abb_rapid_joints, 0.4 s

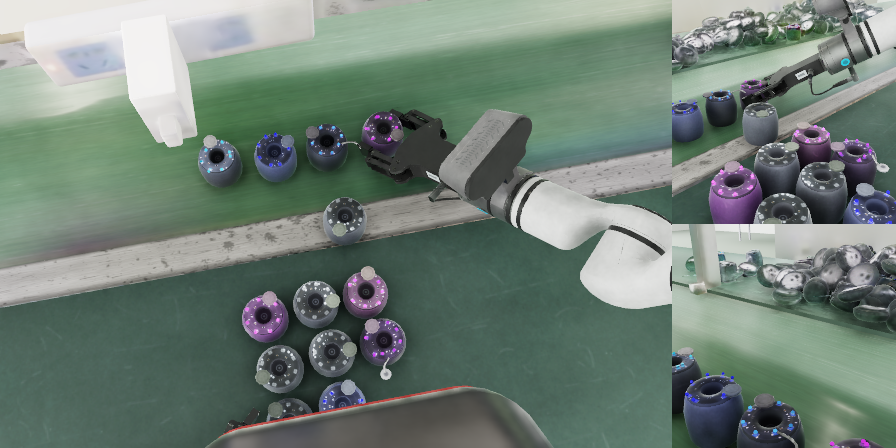R joints 27 103 -155 -41 -139 28 194, 444 -114 23, 69 54 -49, 62 -79 0, 51. L joints 52 -103 137 86 37 35 -25, 111 70 69, 65 -58 -49, -67 -74 0, 64. Camera 118 8 783, 28 -5 -96, -18 -98 0
T_ROB_R: MoveAbsJ [27.4,103.3,-155.0,-40.8,-138.7,28.1,193.9], vmax, fine, tool0;
T_ROB_R: g_MoveTo 51.3;
T_ROB_L: MoveAbsJ [52.2,-102.6,137.0,85.7,37.5,34.7,-25.1], vmax, fine, tool0;
T_ROB_L: g_MoveTo 64.4;

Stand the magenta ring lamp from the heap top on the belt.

T_ROB_R: MoveAbsJ [27.7,103.4,-155.2,-40.5,-138.8,28.4,194.1], vmax, fine, tool0;
T_ROB_R: g_MoveTo 41.1;
T_ROB_L: MoveAbsJ [52.5,-102.6,136.8,85.7,37.2,35.0,-25.0], vmax, fine, tool0;
T_ROB_L: g_MoveTo 65.6;
